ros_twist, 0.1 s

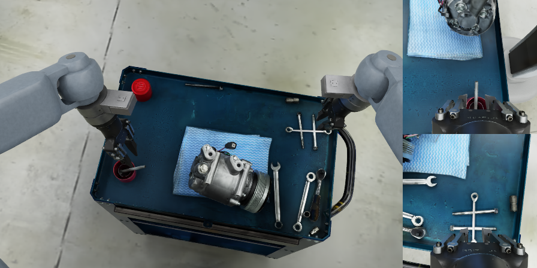R 586 -240 65, -2 17 -99, 99 15 0, 24. L 396 215 98, -25 -28 -93, -97 7 24, 33. Camera 129 -8 1160, 32 6 -94, 18 -98 0

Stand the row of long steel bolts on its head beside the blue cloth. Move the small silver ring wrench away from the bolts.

right_twist: {linear: {x: -0.004, y: 0.006, z: -0.020}, angular: {x: 0.00, y: 0.00, z: 0.00}}
right_gripper: {position: 0.023}
left_twist: {linear: {x: 0.000, y: 0.000, z: 0.000}, angular: {x: 0.00, y: 0.00, z: 0.00}}
left_gripper: {position: 0.032}
